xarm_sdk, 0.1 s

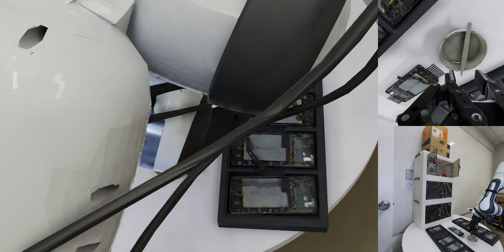R 480 -31 76, 21 23 -95, -76 65 -2, 37. Camera 0 -207 864, 53 14 -83, 8 -99 -12
arm.set_servo_cartesian([479.8, -30.8, 75.5, -179.1, 18.1, -130.2])
arm.set_gripper_position(359)

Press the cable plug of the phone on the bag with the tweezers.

arm.set_servo_cartesian([445.3, -34.3, 118.8, -180.2, 16.1, -130.6])
arm.set_gripper_position(749)
